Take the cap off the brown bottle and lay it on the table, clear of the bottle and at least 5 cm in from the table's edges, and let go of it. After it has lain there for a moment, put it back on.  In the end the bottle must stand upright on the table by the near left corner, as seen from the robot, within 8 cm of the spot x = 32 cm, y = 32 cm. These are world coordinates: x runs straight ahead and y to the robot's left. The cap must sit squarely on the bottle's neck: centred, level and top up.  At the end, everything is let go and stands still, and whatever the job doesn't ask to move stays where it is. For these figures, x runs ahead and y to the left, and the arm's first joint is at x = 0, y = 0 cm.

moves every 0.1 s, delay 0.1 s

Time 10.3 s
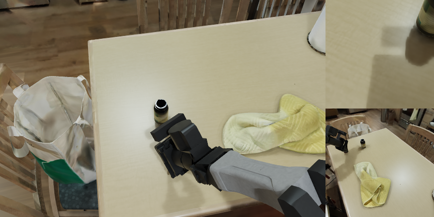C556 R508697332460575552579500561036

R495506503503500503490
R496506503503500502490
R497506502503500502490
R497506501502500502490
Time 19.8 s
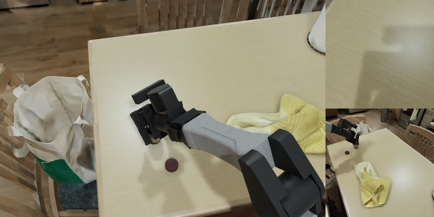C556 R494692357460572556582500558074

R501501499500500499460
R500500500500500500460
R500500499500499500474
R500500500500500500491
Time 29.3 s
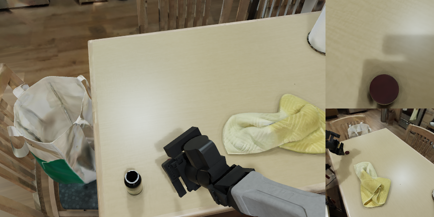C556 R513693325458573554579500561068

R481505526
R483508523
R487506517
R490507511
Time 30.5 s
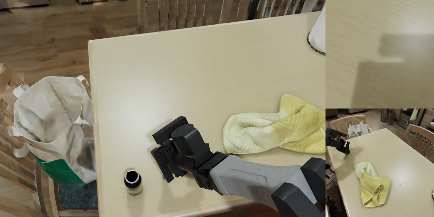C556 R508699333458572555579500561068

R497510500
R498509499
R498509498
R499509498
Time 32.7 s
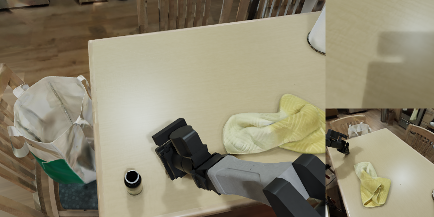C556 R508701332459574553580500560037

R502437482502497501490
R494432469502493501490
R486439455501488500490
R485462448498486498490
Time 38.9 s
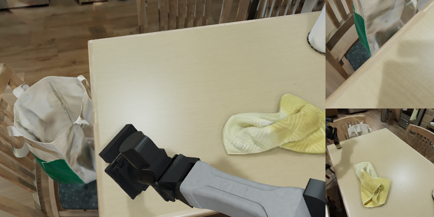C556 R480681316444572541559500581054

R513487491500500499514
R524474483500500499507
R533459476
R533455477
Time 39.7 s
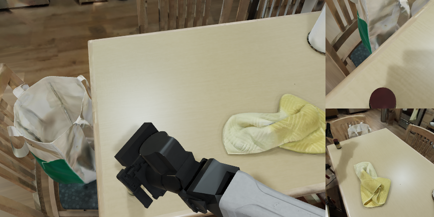C556 R490666308442570542559500581068

R509503494498500497500
R507501496
R505498497
R504497498
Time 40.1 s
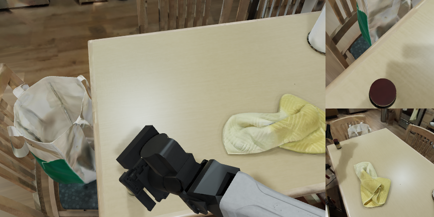C556 R492668307444572541559500581068

R503496499
R502496500
R501497500
hold
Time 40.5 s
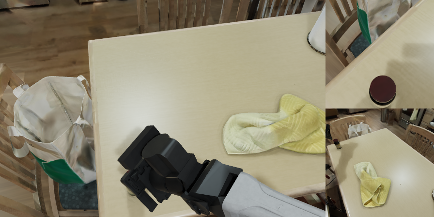C556 R492667306444572541559500581068

hold
hold
hold
hold
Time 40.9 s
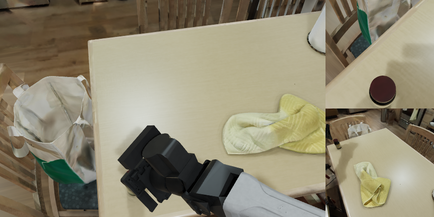C556 R492667306444572541559500581068

hold
hold
hold
hold
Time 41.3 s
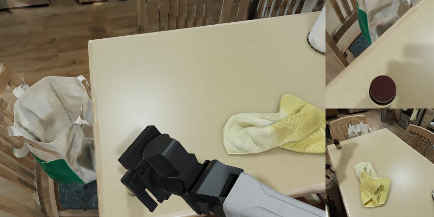C556 R492667306444572541559500581068

hold
hold
hold
hold
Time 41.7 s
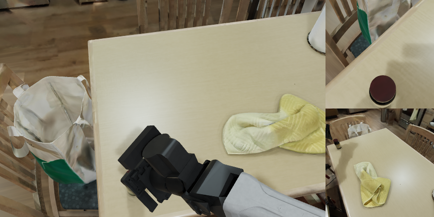C556 R492667306444572541559500581068

done
